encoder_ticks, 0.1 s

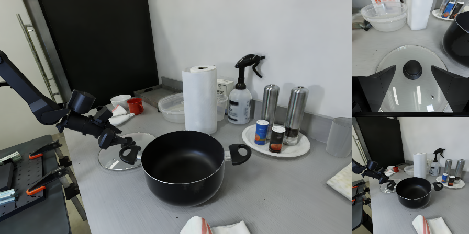R joints -9 110 37 32 0 0, 419 -68 79, 76 -12 -64, -15 -99 0, 80. Camera 264 -677 424, 51 74 -44, 79 -61 -10
1941,3294,2474,2415,2043,2043,80

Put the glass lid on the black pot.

1940,3334,2487,2444,2043,2049,78
